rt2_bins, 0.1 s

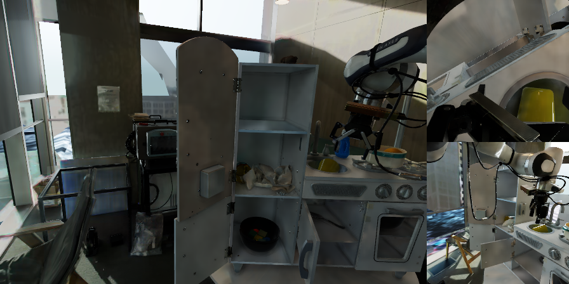R 535 -256 78, 7 15 -99, 82 55 15, 89. Camera 37 502 293, 88 -41 -23, -42 -91 3

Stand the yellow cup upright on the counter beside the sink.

0 135 123 127 128 127 126 0
